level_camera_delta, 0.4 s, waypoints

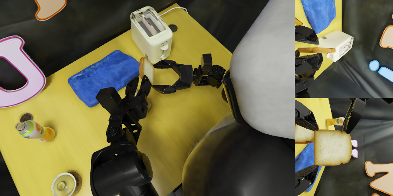R 16 642 346, -100 6 4, 4 0 100, 83. L -22 569 298, 18 33 93, 90 -43 -2, 24. Camera 810, 0 93 36, 100 0 0

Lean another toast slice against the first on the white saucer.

R500501499500499500498 L507507526499501500486
